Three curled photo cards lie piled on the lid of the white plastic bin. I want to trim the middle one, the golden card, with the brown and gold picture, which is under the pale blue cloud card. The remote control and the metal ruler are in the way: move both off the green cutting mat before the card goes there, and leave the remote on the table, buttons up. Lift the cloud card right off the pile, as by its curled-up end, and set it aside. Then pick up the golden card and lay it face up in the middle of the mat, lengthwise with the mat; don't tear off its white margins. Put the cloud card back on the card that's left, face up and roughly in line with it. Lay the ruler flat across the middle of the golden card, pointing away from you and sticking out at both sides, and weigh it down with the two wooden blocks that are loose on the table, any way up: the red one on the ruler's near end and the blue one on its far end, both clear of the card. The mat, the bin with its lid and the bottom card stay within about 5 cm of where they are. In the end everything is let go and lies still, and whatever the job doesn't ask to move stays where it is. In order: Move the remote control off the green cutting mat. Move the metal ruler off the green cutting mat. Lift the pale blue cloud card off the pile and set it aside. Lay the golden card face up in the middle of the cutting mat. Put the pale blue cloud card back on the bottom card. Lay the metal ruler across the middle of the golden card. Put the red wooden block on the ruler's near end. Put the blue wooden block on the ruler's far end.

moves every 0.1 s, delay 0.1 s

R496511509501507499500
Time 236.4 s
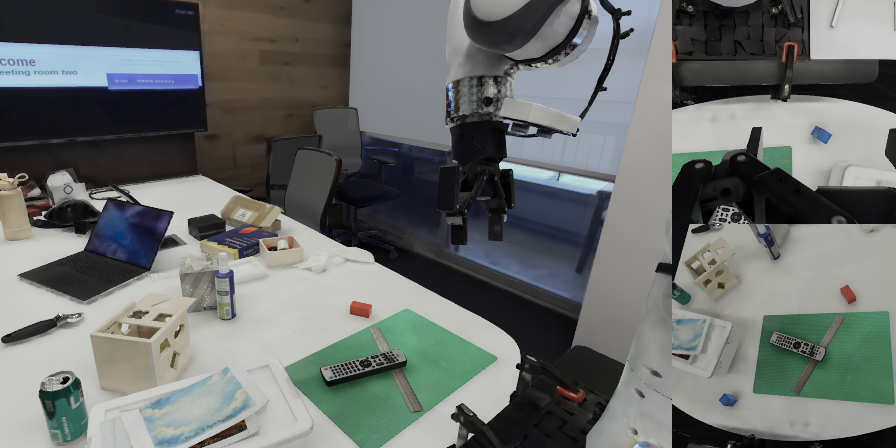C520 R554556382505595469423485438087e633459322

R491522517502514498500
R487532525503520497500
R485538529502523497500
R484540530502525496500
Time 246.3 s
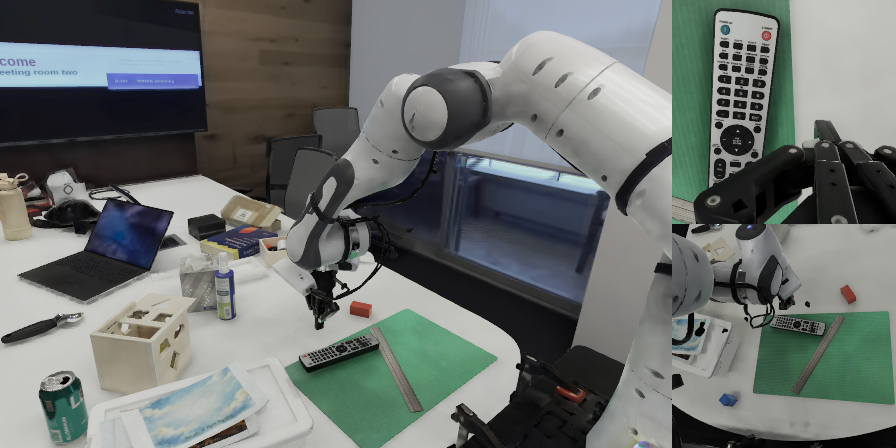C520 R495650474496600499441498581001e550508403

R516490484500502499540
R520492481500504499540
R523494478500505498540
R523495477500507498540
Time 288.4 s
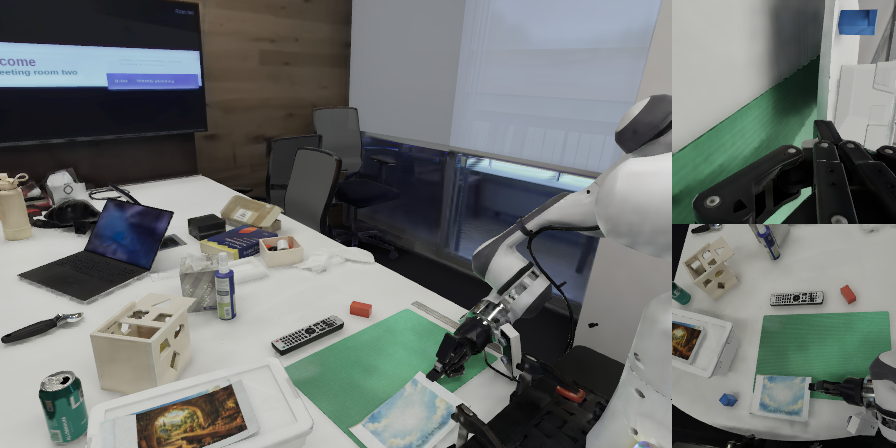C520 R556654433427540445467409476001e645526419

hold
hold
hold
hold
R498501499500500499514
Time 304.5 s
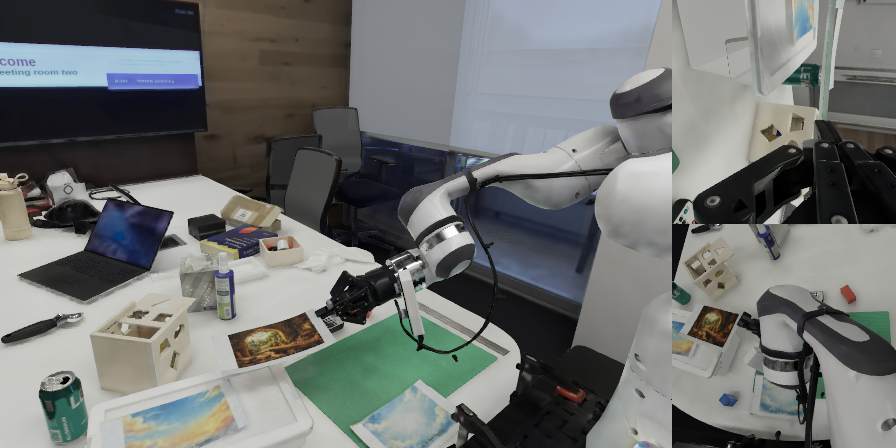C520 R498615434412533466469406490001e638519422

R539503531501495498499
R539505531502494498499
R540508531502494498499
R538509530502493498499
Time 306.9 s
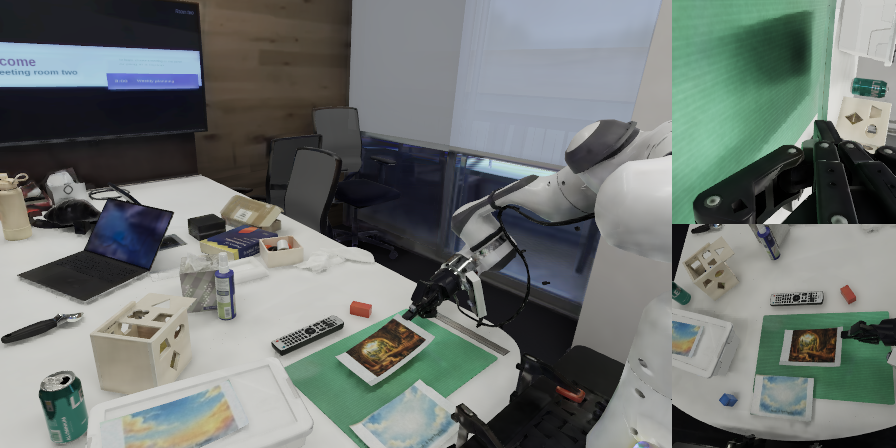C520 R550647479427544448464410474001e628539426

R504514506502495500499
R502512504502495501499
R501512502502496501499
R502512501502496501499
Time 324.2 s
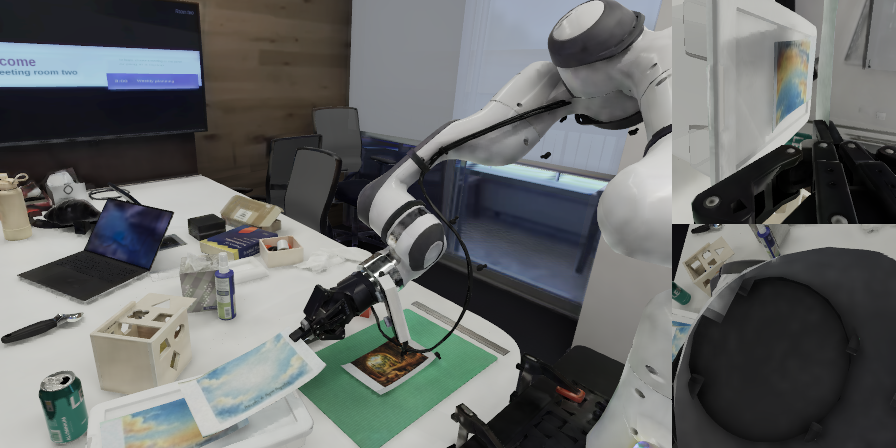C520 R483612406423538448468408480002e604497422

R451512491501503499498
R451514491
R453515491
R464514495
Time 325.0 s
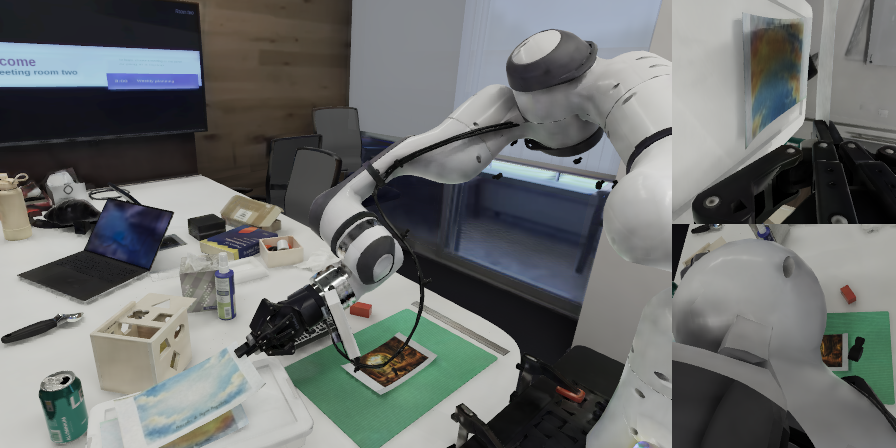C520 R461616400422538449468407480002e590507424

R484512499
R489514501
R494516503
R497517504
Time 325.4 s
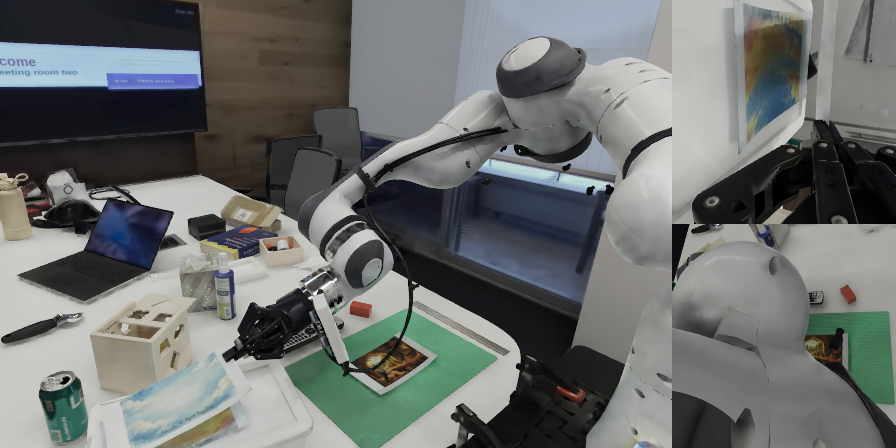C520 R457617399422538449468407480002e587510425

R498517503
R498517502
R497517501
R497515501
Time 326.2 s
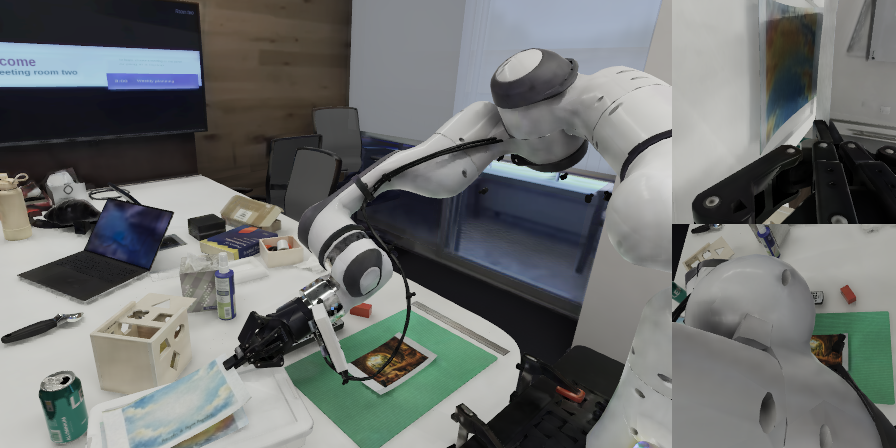C520 R457622399422538450467408481002e586514425

R499504500
R500503500
hold
hold
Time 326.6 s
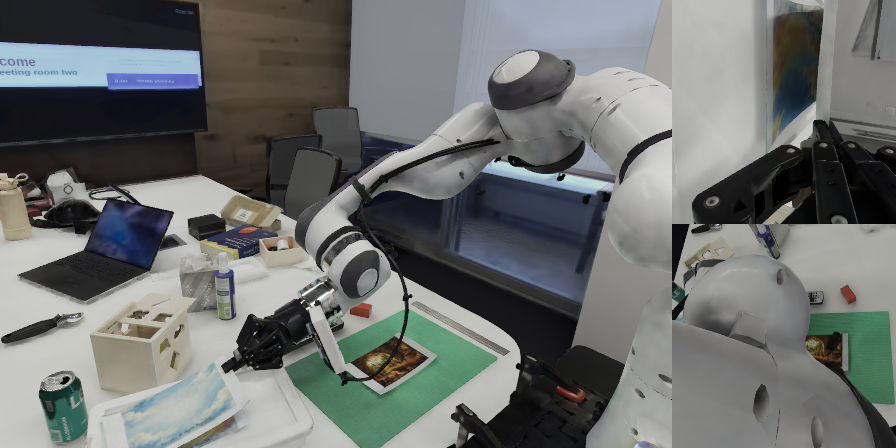C520 R457623399422539451466408480002e585514425

hold
hold
hold
R499500499500500499514
R498502498501500499513
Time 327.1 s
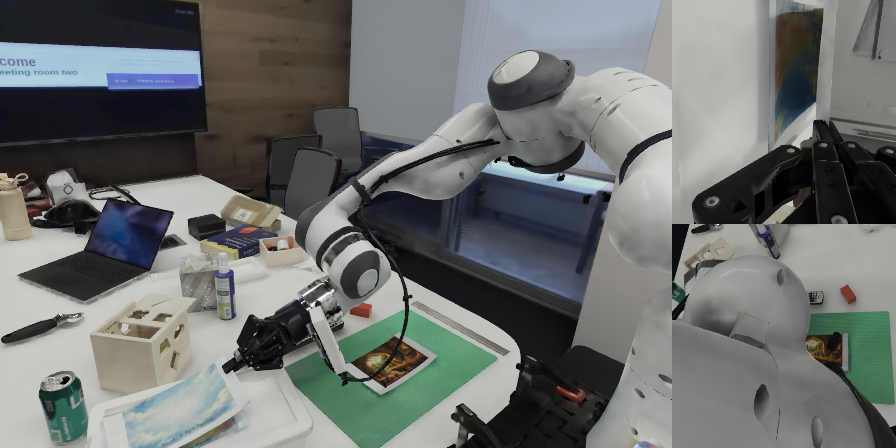C520 R457624400422540451466408480003e585514425

R499508499502500497514
R501513500502500496505
R505514503503500495500
R509513506502500495500
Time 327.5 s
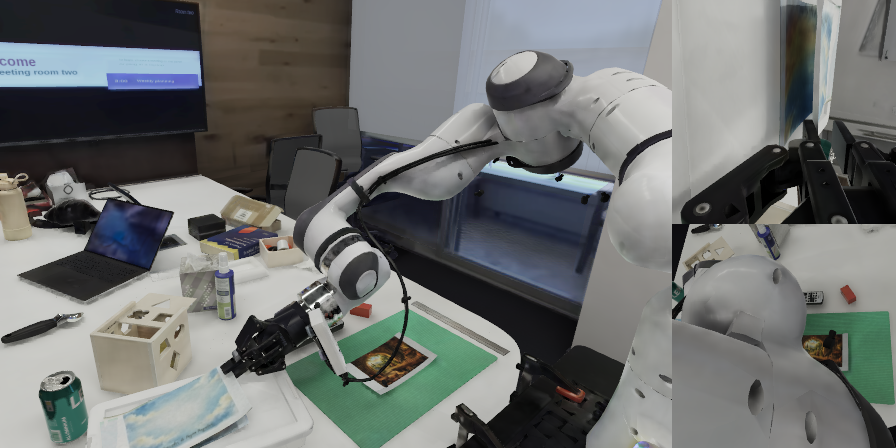C520 R458626400423543452463410478017e584514425

R514507509502500496500
R519501512502499496500
R527491517502499496500
R535481522501499496500
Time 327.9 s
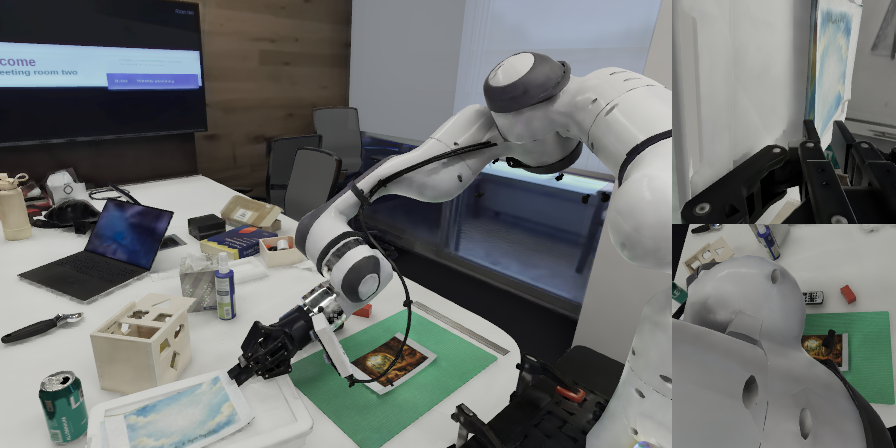C520 R461630403424546454461411475017e585513425

R540475521500499497500
R547477521500498495500
R551482520501498493500
R550487517501497492500
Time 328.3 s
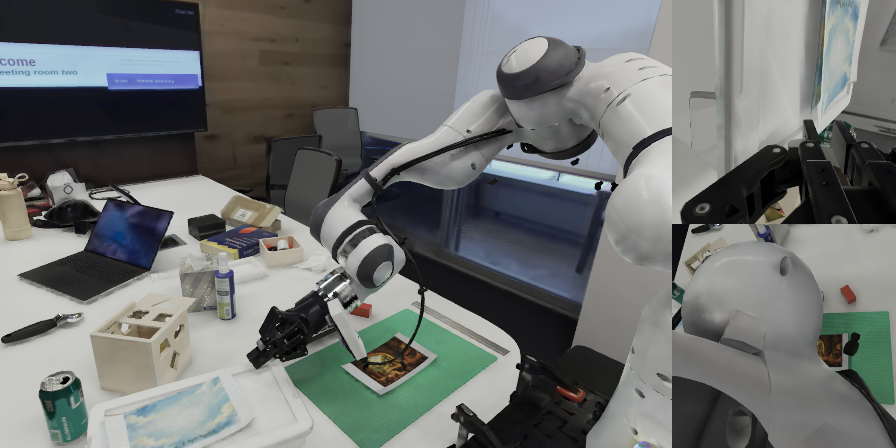C520 R468627412425549456459413473017e589508424

R549491516502497490505
R548494516502497489505
R547496516502497489500
R548497517502497489500
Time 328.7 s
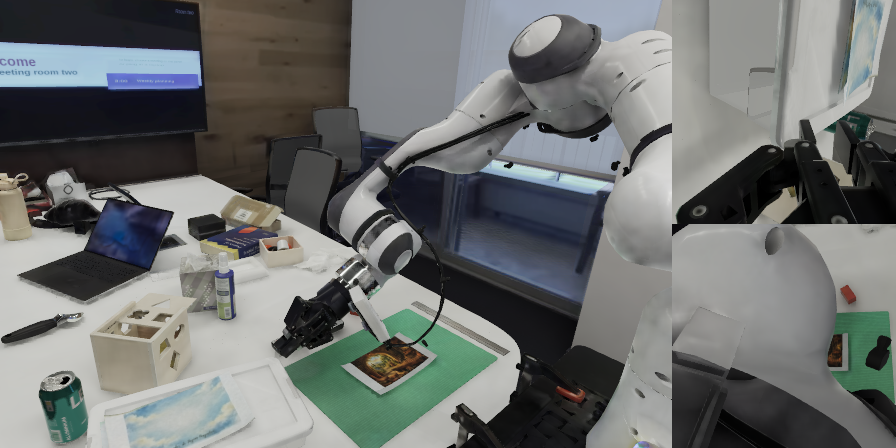C520 R480627420429557458453418468022e592500422

R548498518503498489500
R547498518503498489500
R547498518503498488505
R546498518503498488505
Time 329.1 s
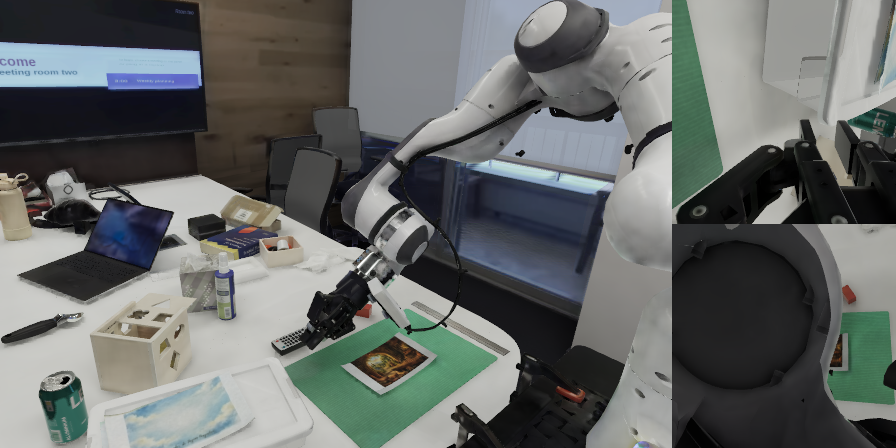C520 R493630430436566462446425461022e593494419

R545499517502498488505
R544499517502498488500
R544499517503498488500
R543499517503499489500
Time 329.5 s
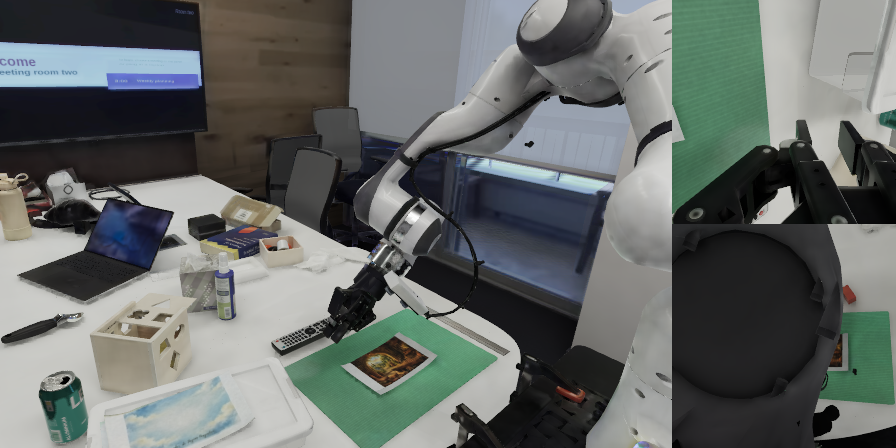C520 R504632438442573465440432457027e593490417

R543499517503499489505
R544499518503499489505
R543499517502499488500
R543499518502499488500
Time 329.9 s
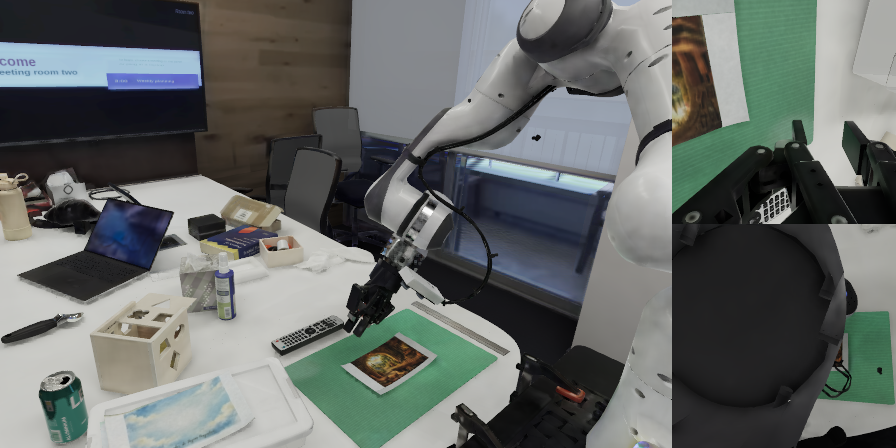C520 R516634447449581469435441452033e593487416

R541499519503499489500
R539499520503500490500
R539500521503500490505
R540501523503500489505
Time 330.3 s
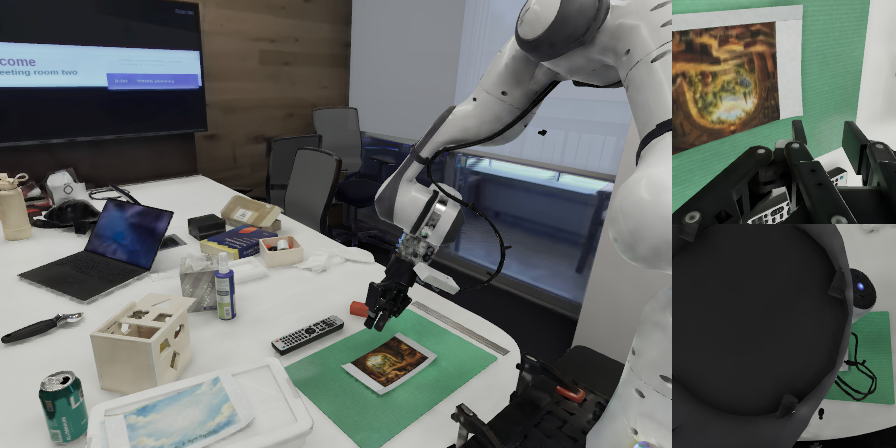C520 R529636455459587474430452447033e592485414

R539502523503501489500
R538502523503501489500
R538502524504501490500
R537502524504501490500
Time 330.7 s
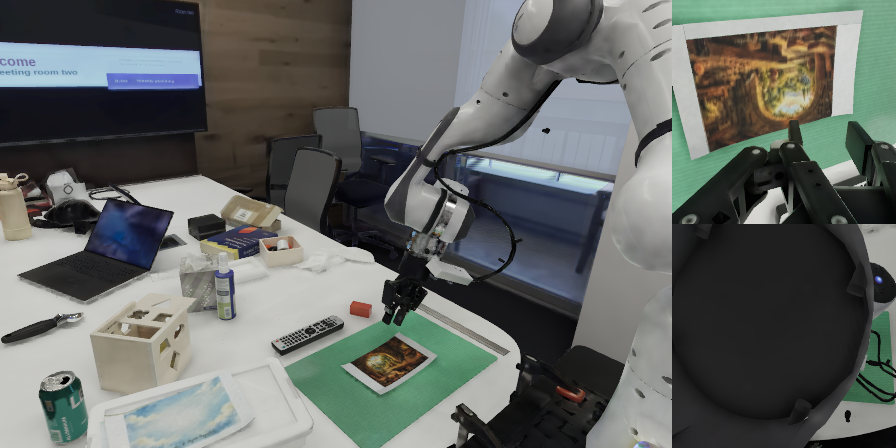C520 R540638463467592478427460444038e592485414

R538503525504501490505
R539504526505501489505
R538506526505501489500
R537507526505501490500
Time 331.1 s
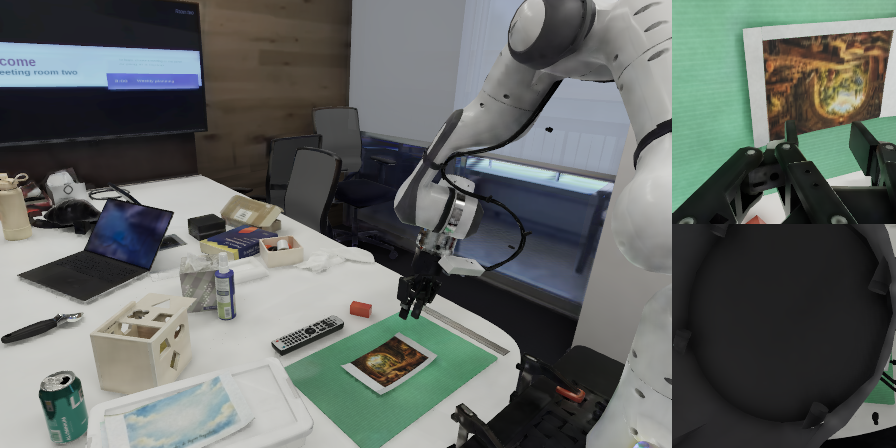C520 R551639471475595483425470441043e591486414

R537509527505502490500
R537511527505502490500
R537514527505502490505
R537517528505502491505
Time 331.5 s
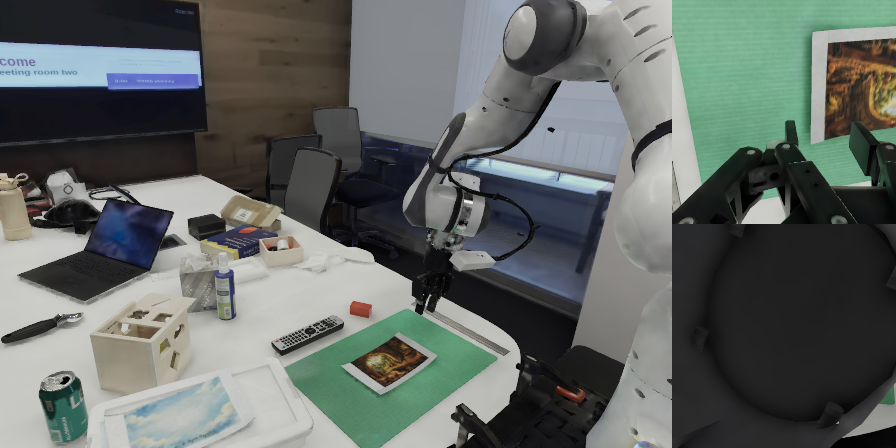C520 R563640480484598489423481439043e590487415

R535518527505502491505
R535522527504502492500
R535525527504502493500
R534526526503502493500
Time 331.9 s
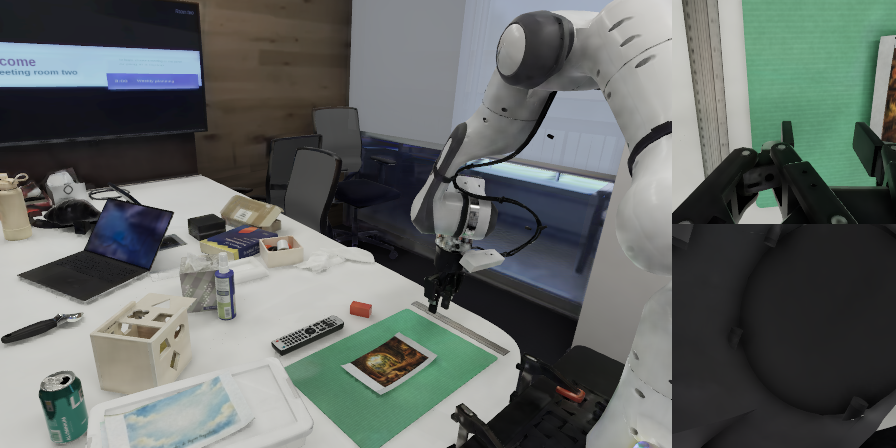C520 R573644488492600494423490437048e589491417

R531527524503502494500
R527526522502502495500
R523524519502501496500
R516518513
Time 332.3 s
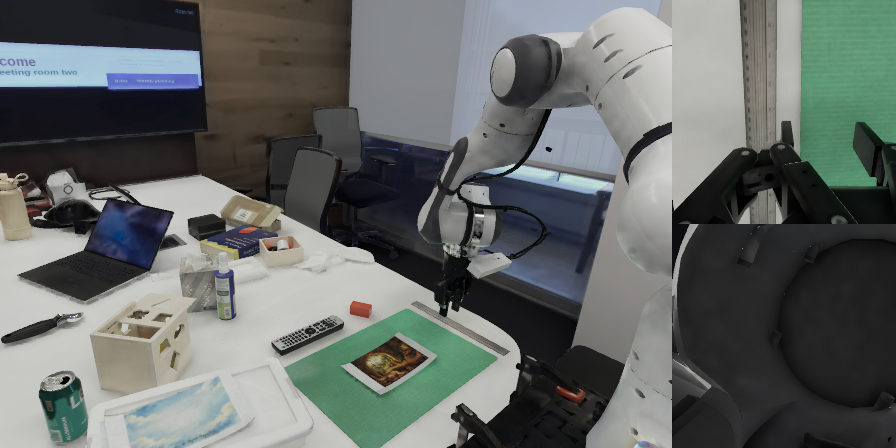C520 R582650494497600497422496437048e589497420

R514515511
R513513510
R513511509
R513511508501501499500
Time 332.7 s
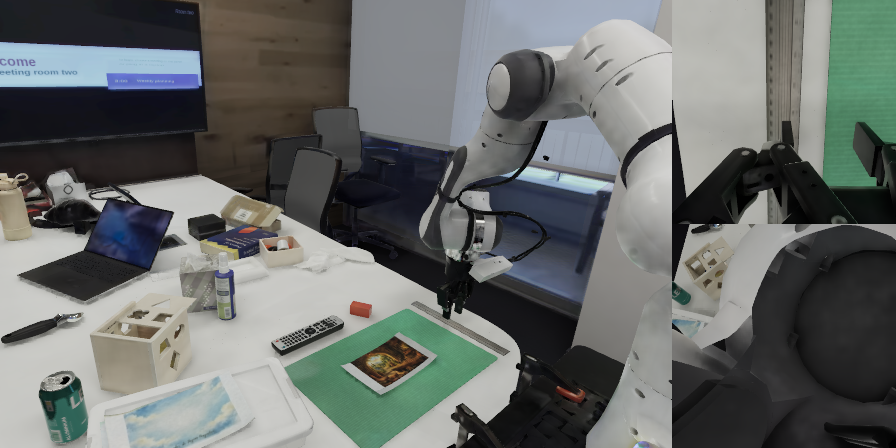C520 R585654498499600498422498437048e589502422

R513510506
R512510505
R512510505
R512510506500501499500
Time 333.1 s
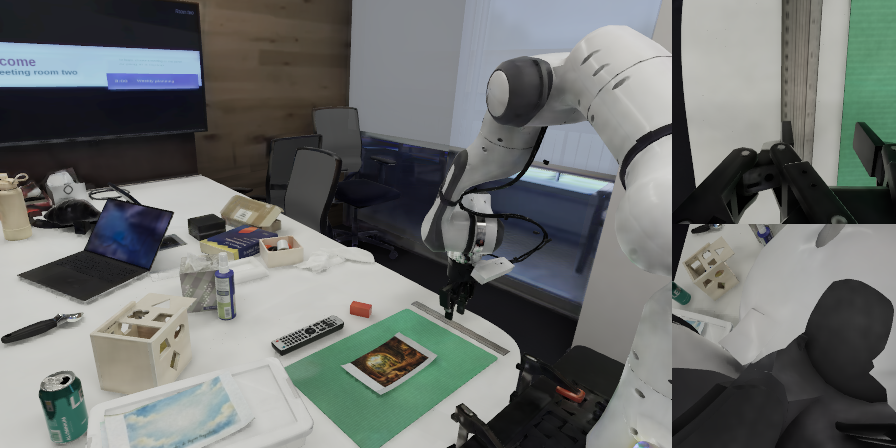C520 R588656500500600499422499438048e590504423

R511508504
R508507502
R506505500
R505504500
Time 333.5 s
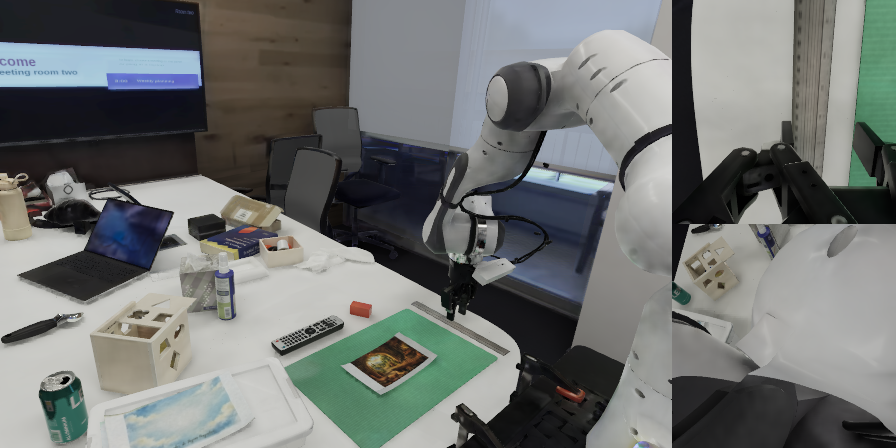C520 R589657501500600500422500438048e590506424

R505504499
R506504499
R505504499
R504503499
hold
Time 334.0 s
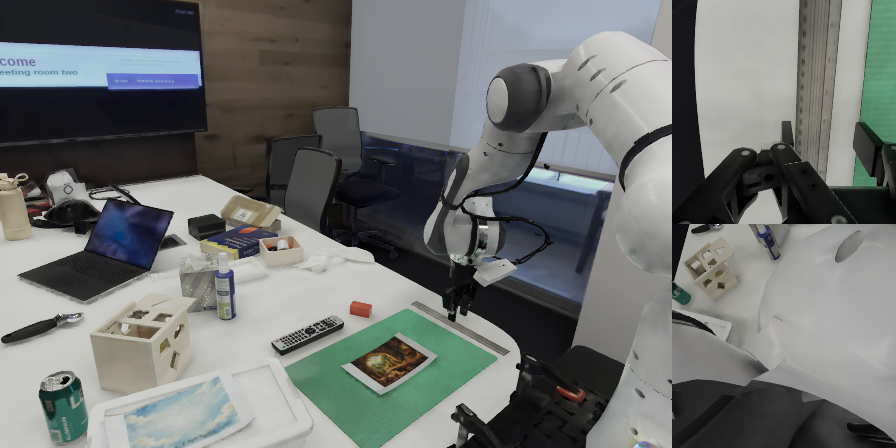C520 R591658501501600499422500438048e591506424

hold
R497499500
R497499500
R497499500
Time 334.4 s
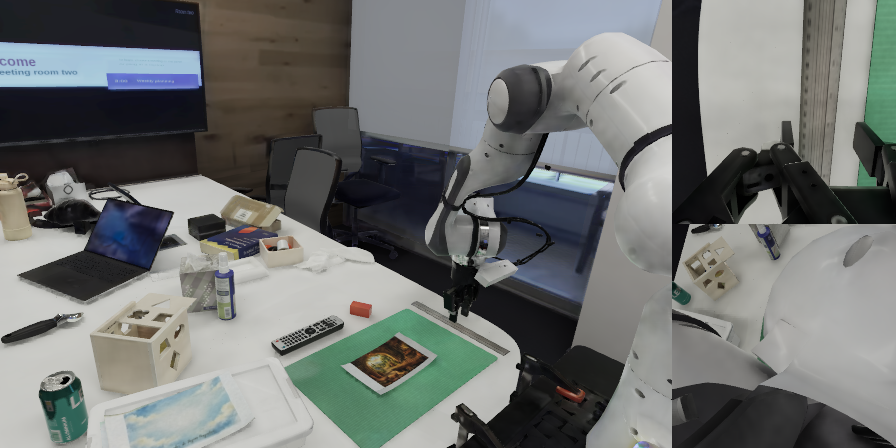C520 R591658501501600499422500438048e591507424

hold
hold
hold
hold
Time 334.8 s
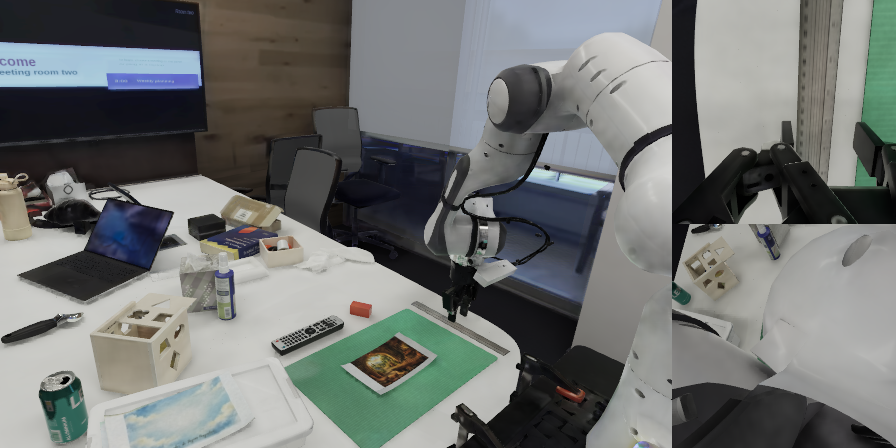C520 R590658501501600499421500438048e591507424

R501502499
R501505499
R501507499
R501510500
R501511501
R500510502
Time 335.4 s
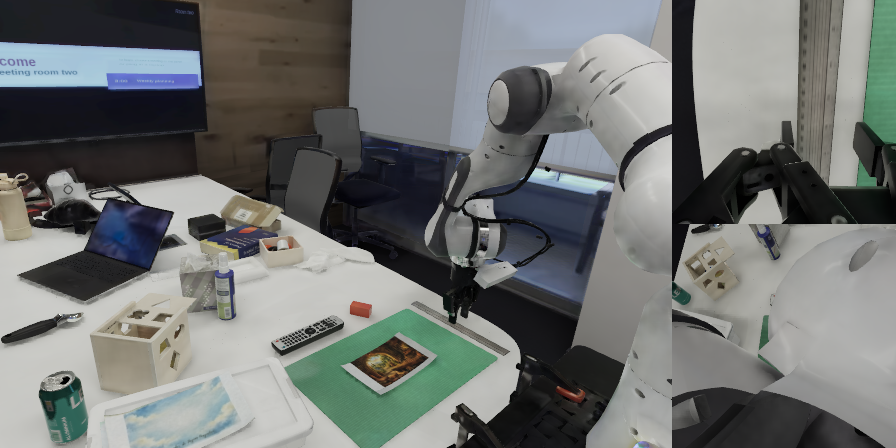C520 R591659500500600499421500439048e591507425

R500510502
R500511502
R500511503
R500511503
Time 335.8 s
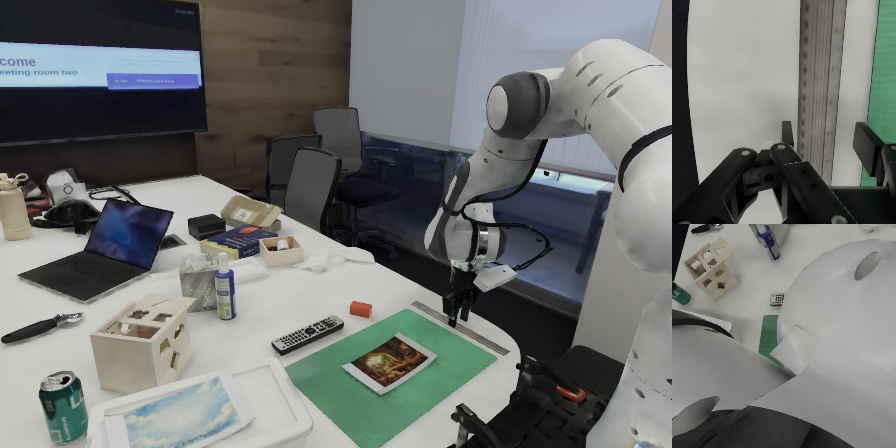C520 R591662500500600498421499439048e591510425

R500510503
R500509503
R500509503
R500509504
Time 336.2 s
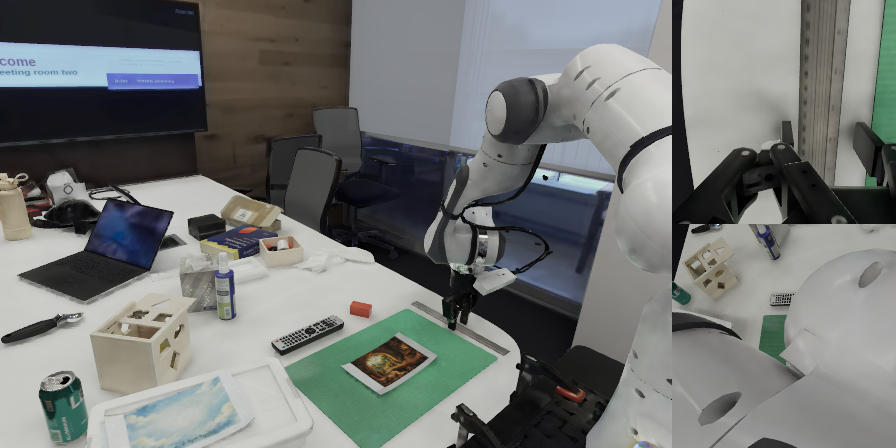C520 R591664500500600498421499439048e591511426

R500509504
R500500500500500500500
R500500500
hold
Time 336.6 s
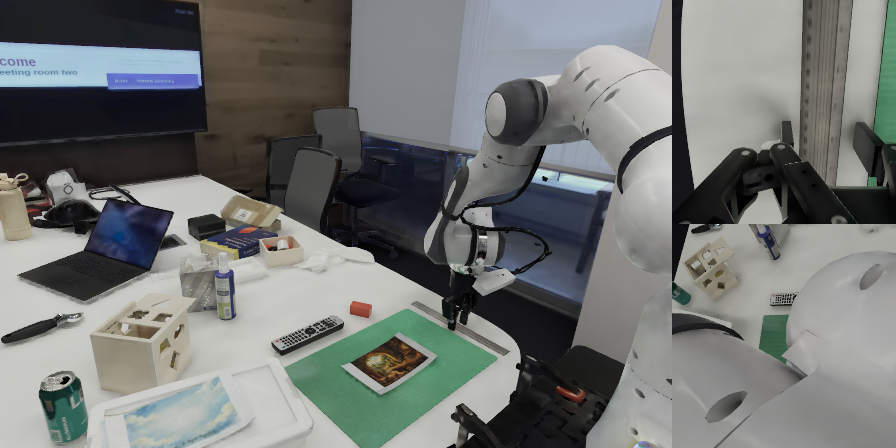C520 R591664501500600498421499439048e591512426

hold
R500500500500500500460
R500500500500500500460
R500500499500500500460
R499501497499500500463
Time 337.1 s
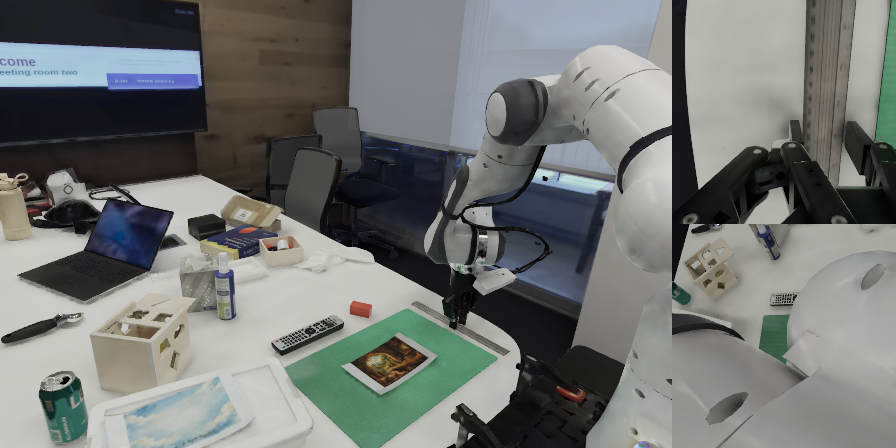C520 R591664501500600499421499439030e592512426

R499502496499500500470
R499502496499500500470
R499502496499500500470
R499502496
R499502496
R499502496
R499502496
R495478493
R492455491
R482449482
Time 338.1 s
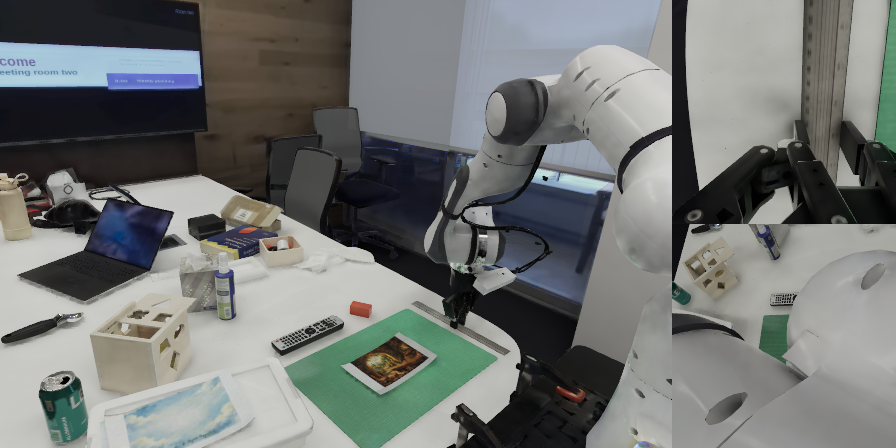C520 R590663501500600498421499439030e591509425

R474447476500499500490
R477456474
R475469469
R474480467
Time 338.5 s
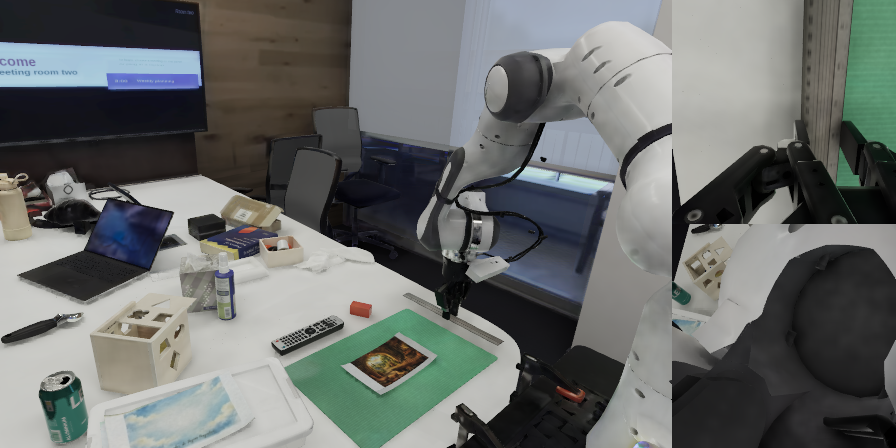C520 R581653495500600497422498437030e587501421

R473486467502500499490
R470488468504500499490
R467488469504501499490
R467487471504501500490
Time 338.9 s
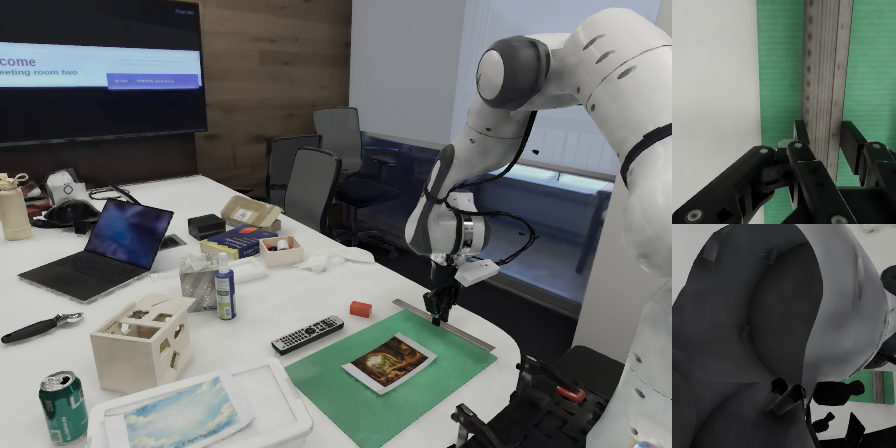C520 R573653486501600495423497436030e582497418

R467485472504501500490
R468485473504501501490
R469485473504501501490
R469485473504501501490
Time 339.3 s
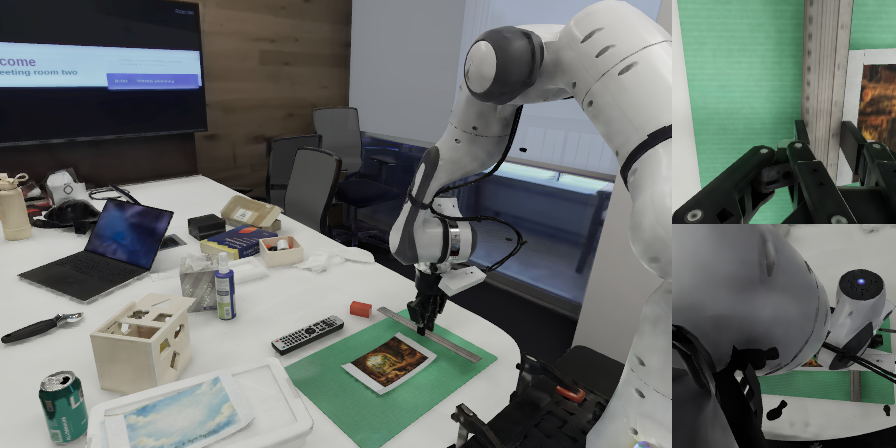C520 R560653475501600495424498436030e575494414

R468486473504501500490
R468486473505501500490
R467490474505500500490
R469493475505500501490e484490484
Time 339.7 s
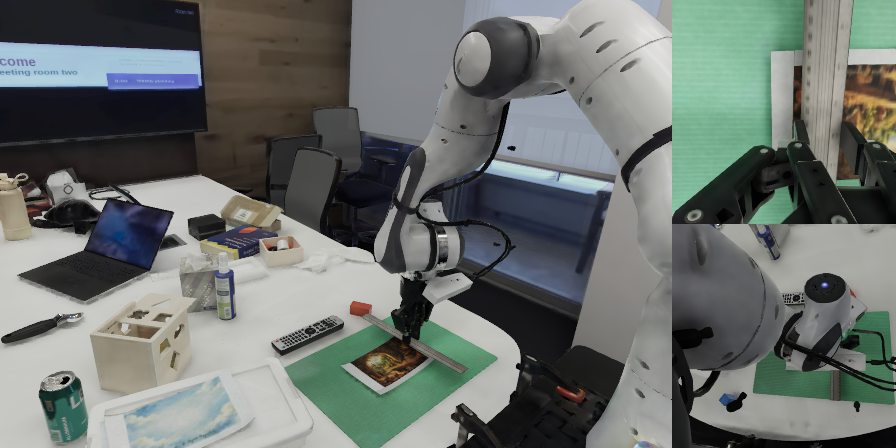C520 R551653466501600496424498435030e570493410

R472495478504501501490e486493487
R484494488504501501490
R490499495504501500490
R494503499504501500490
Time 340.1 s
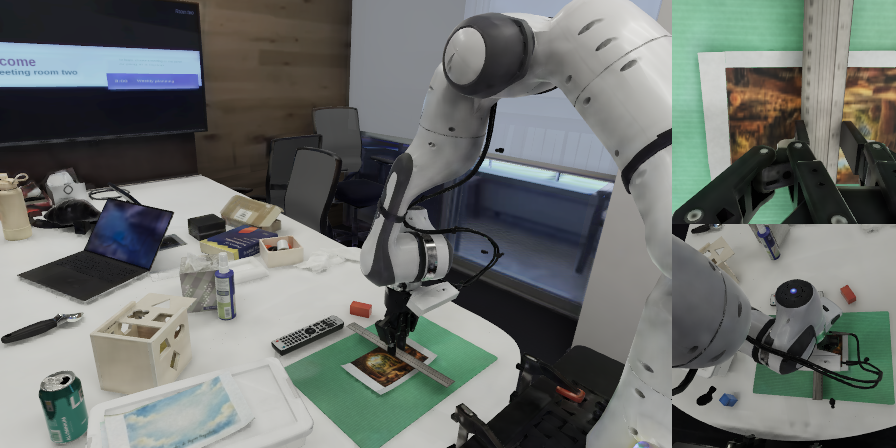C520 R542655458501600496425498434030e565493407

R494507501504501501490
R494509501504501501490
R495507503504501501490
R496506506504501501490
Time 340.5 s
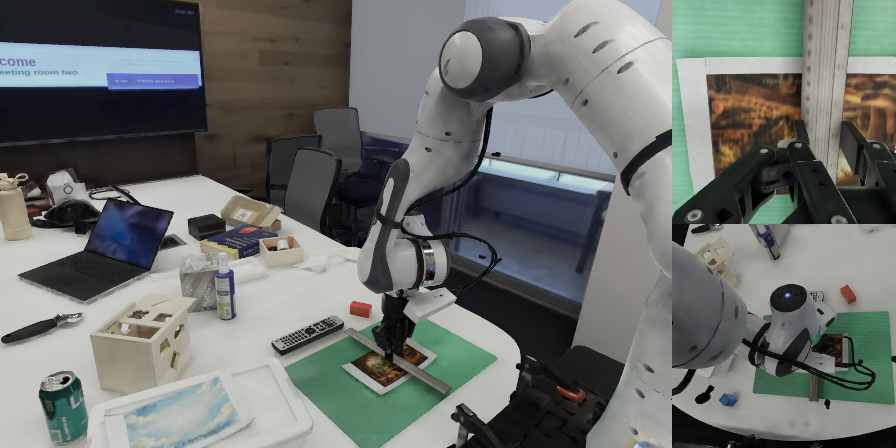C520 R540658455502600496425498434030e563494407

R497506509504501501490
R497506511504502501490
R496505513504502501490
R496506513505501501490
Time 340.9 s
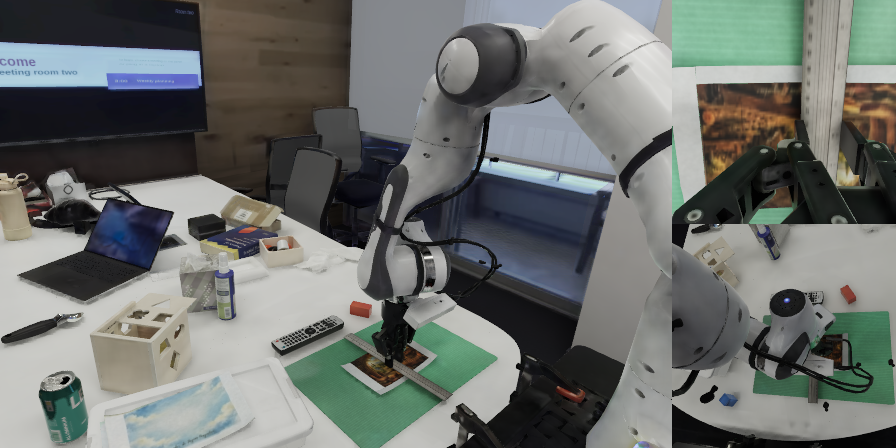C520 R540660454502600495425498434030e563496408

R496506513505501501490
R496504512504501501490
R496501512504501501490
R496499513504501501490
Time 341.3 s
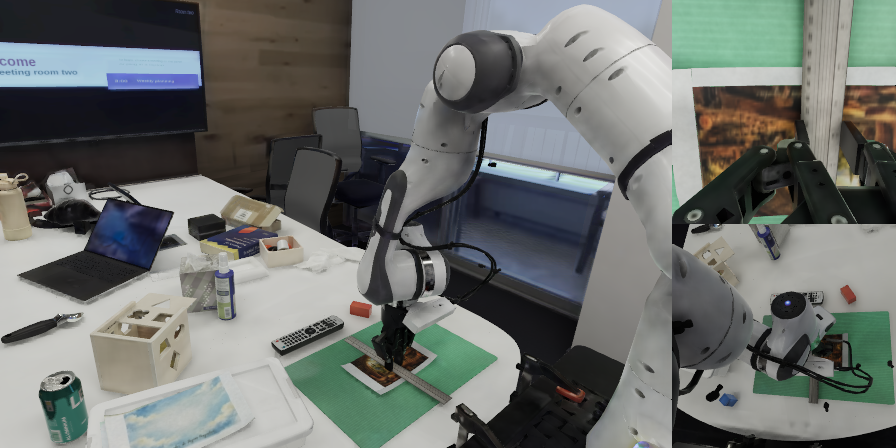C520 R540662454502600496425499434030e562498409

R496497513504501501490
R496497512504501501490
R497497512504501501490
R498498510503501501490
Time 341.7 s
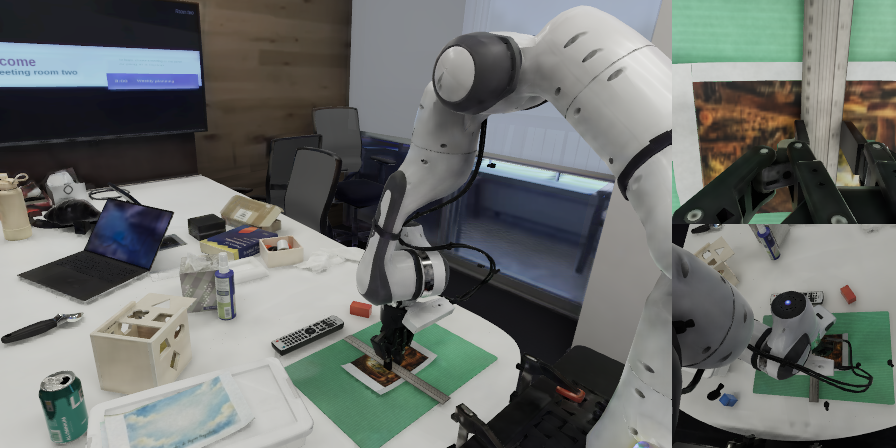C520 R540662455502600497425499434030e562498409

R499499506
R500500503
hold
hold
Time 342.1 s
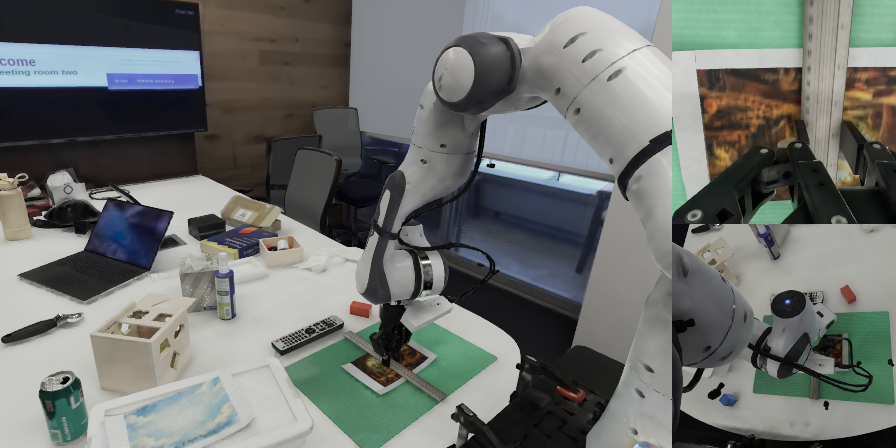C520 R539662457501600499424500435030e562498409

hold
hold
hold
R501499500500500500514
R501499500500500500514
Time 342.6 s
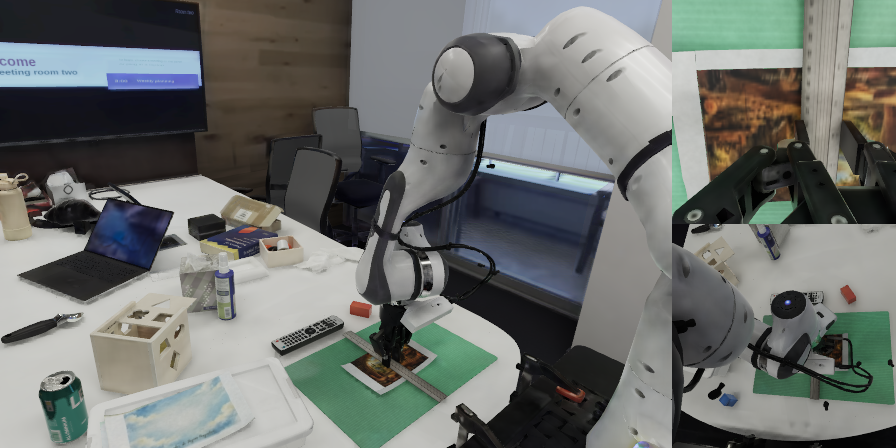C520 R539662457501600499424500435030e562498409

R500475504501498500514
R500451508501496501509
R499441520501491502506
R500438526500486503506
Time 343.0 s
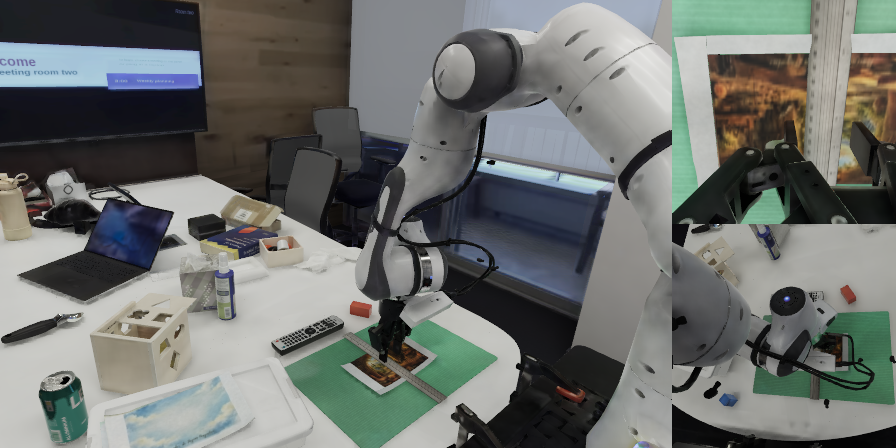C520 R538657461500600502424501435044e562496408

R504451531500483503512
R507467534499481503508
R508481535499481503506
R503491538499481503507
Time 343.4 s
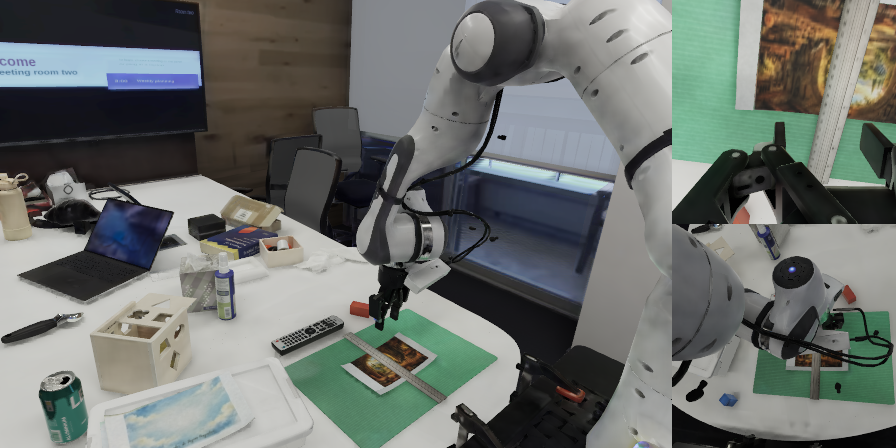C520 R537644472496600506434502425057e568489406

R499495541499481503507
R495498540499482503506
R491503542499484503500
R488507543499486503500
